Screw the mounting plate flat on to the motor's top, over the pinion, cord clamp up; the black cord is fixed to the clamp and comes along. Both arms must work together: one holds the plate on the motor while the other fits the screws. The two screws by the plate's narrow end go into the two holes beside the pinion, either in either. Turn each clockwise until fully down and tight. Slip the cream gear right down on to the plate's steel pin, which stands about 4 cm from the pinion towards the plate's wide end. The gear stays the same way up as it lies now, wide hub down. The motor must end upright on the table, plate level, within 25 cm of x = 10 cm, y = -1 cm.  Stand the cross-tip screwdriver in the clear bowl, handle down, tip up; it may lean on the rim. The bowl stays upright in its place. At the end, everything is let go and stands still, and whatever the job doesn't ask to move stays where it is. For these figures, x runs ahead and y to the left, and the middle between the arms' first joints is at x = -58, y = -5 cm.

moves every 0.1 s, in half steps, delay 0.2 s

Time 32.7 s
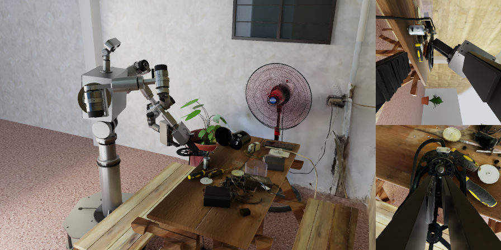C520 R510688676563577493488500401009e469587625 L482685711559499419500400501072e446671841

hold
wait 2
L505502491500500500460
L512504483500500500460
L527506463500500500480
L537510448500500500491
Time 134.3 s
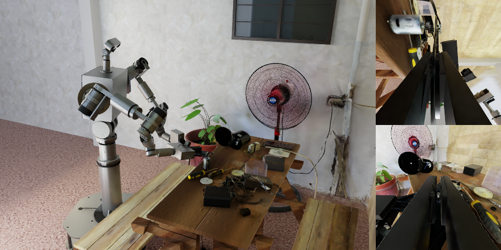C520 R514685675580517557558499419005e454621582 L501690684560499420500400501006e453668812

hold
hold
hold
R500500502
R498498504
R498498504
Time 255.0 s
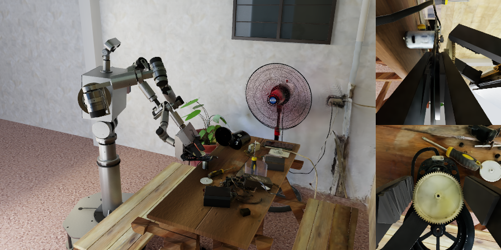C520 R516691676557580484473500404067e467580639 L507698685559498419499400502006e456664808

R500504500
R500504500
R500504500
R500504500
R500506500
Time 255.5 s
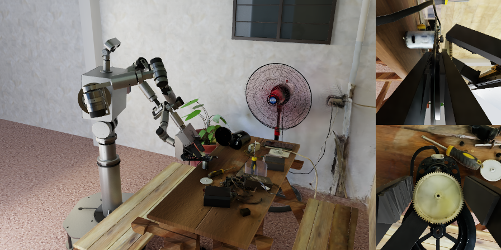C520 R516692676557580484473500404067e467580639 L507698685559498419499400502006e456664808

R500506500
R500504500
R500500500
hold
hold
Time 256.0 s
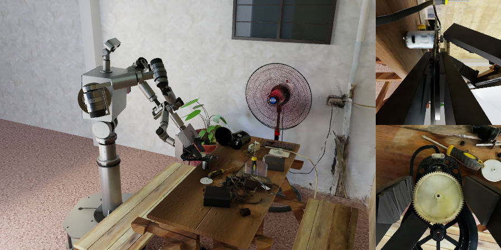C520 R516693676558580484474500404067e467581640 L507698685559498419500400502006e456664808

hold
R500502500500506500500
R500502498500512500500
R500502500500502500500
R500502502500490500500
R500500500500486500500
R500500500500486500500
R500500498500498500500
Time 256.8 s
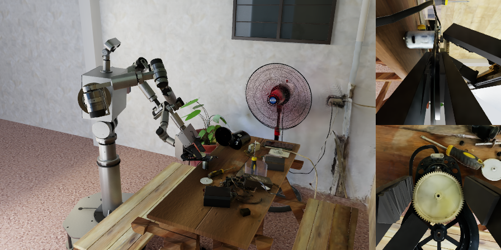C520 R517693676558580484473500404067e467581640 L507698685559498420500400502006e456664808

R500500498500510500500
R500500500500508500500
hold
hold
hold
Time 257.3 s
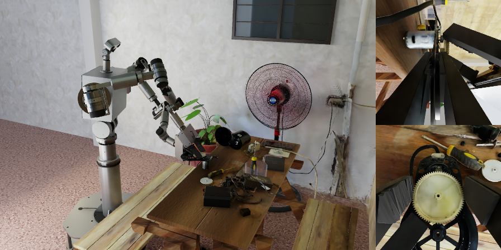C520 R517693676558580484474500403067e467581640 L507698685559498419499400501006e456664808

R500500500500500500514
R500500500500500500505
hold
hold
hold
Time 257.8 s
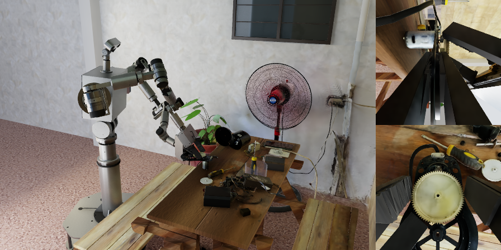C520 R516693676558580484474500404071e467581640 L507698685559498419499400502006e456664808

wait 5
R500492500
R500484500
R500474500
R500466502
R502458502
R502454500
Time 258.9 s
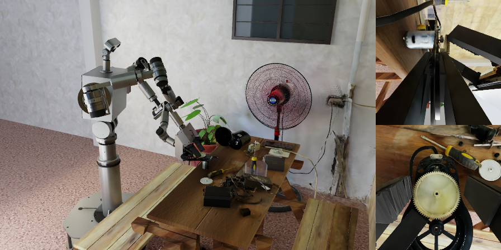C520 R515690676557581484473500404071e466578639 L507698685559498419499400502006e456664808

R502460500
R500470502
R500480500
R502488500
R500494500
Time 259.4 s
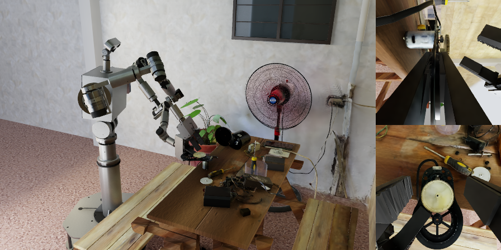C520 R516681676557581484473500404071e465573636 L507698685559498419499400502006e456664808

hold
hold
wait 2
L500494500
L500490500
L502494504
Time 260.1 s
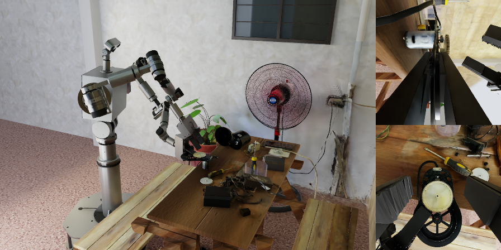C520 R516680676557581484474500404071e464572636 L507697686559499419500400502006e456664808

L507496505
L507498505
L505498506
L504496504
L504498504
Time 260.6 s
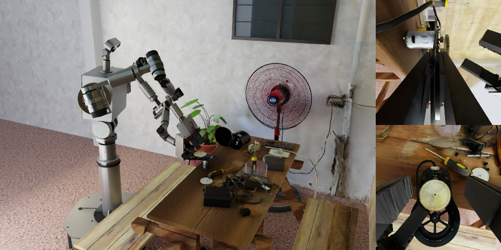C520 R516680676557581484474500404071e464572636 L508697687559499420501400501006e457664810

L504500504
L502500504
L502500504
L502500504
L502500504
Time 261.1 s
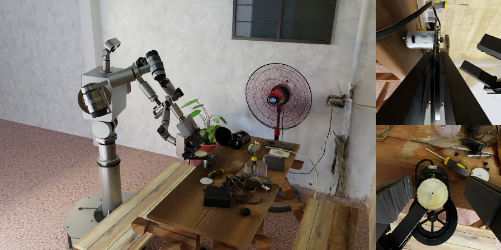C520 R516680676557581484474500404071e464572636 L509697688559499420501400502006e458664811

L504500502
Le508492497
L500502500
L498502500
L500504500
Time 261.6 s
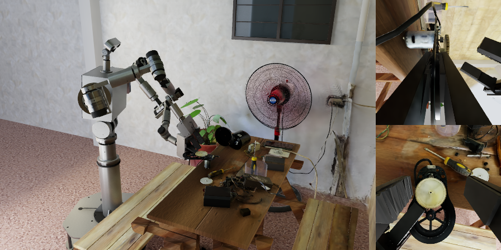C520 R516680676557581484474500404071e464572636 L510697688559499420501400502006e459663811

L500504500
L500504500
hold
hold
hold
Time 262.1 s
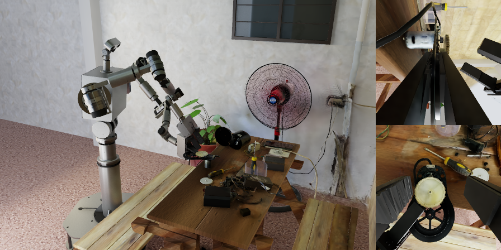C520 R516680676557581484474500404071e464572636 L510698689559498420500400502006e459663811

hold
hold
L500502500500500500522
L500502500500500500522
L500500500500500500506
hold
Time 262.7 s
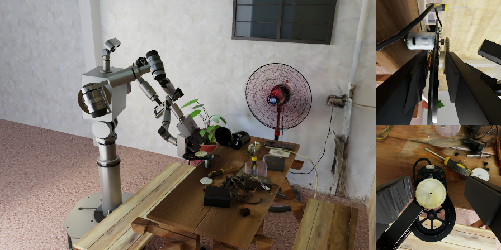C520 R516680676557581484474500404071e464571636 L511698689560499420499400501028e459663811

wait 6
R495494494 L493500509
R489488489 L486500517
R478474476 L476500526
R469462467 L473500537
R471460467 L468502547
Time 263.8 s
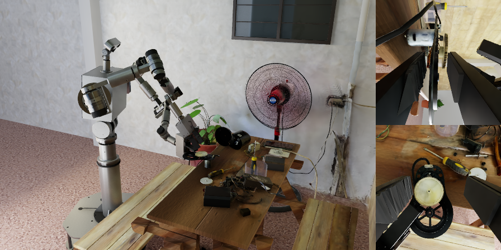C520 R512677673557581484474500403071e463568633 L507697692559498419499400502028e458664815

R473464470 L463502554
R478472476 L461504554
R482476480 L463504552
R489484487 L470504541
R493492493 L477504534
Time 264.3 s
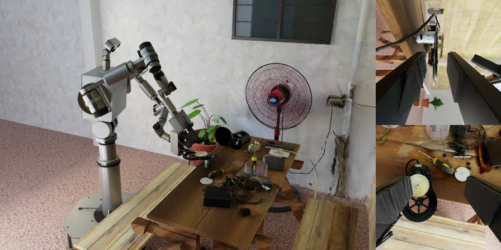C520 R505668666557581484474500403071e459560626 L498697705560498420500400502028e456666828

R498496496 L484502522
L491502513
L495500507
hold
hold
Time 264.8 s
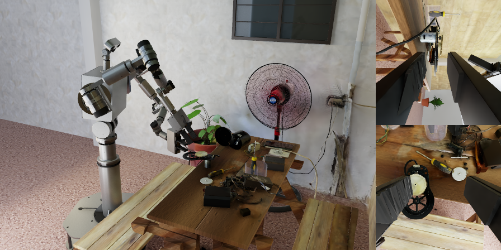C520 R504667665557581484474500403071e458559625 L494698711560499420500400502028e455667834

hold
hold
hold
hold
hold
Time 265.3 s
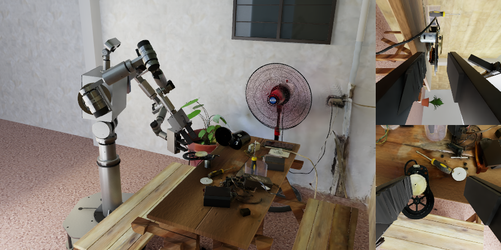C520 R504667665557581484474500403071e458559625 L494698711560499420500400502028e455667834

hold
hold
hold
hold
hold
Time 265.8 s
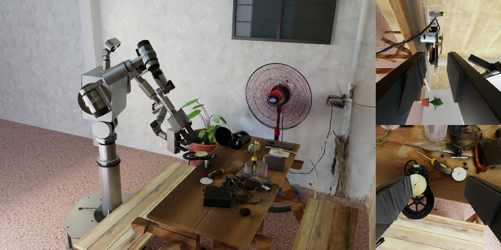C520 R504667665557581484474500403071e458559625 L494698711560499420500400502028e455667834

hold
hold
hold
hold
hold
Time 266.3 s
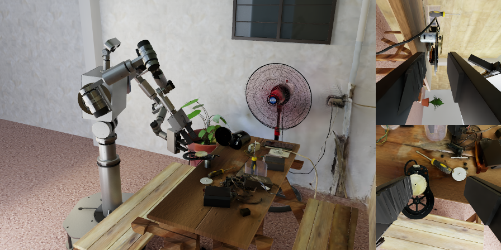C520 R504667665557581484474500403071e458559625 L494698711560499420500400502028e455667834

done
